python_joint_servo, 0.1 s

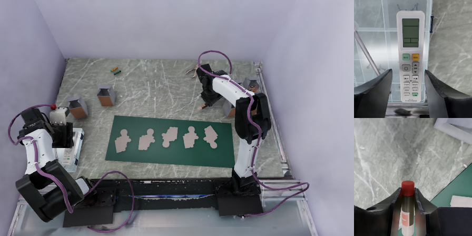R joints 16 114 86 -52 26 73, 403 -236 74, 28 -37 -89, -86 -51 -6, 17. L joints 31 70 44 -43 14 32, 215 409 90, 43 -3 -90, -5 -100 0, 47. Camera -160 24 952, 48 -9 -87, -8 -100 6
right.servo_j([0.279, 1.983, 1.502, -0.904, 0.447, 1.282])
right.gripper.move(0.017)
left.servo_j([0.549, 1.220, 0.774, -0.755, 0.243, 0.556])
left.gripper.move(0.047)

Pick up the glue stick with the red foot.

right.servo_j([0.288, 1.791, 1.296, -0.691, 0.137, 1.157])
right.gripper.move(0.000)
left.servo_j([0.480, 1.240, 0.936, -1.006, 0.377, 0.443])
left.gripper.move(0.044)
